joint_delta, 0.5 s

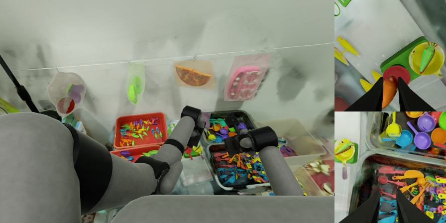R joints 19 22 -4 -131 -5 76 -20, 456 -196 128, 44 13 -89, 28 -96 -1, 21. L joints -6 -19 -20 -68 -11 76 1, 502 -28 69, 15 -5 -99, -42 -91 -2, 18. Torso joints 520. Base. Camera 65 59 739, 70 1 -71, 1 -100 -1

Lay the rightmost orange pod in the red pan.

R500500500500500500500501 L496488506524496487497498 B500500500
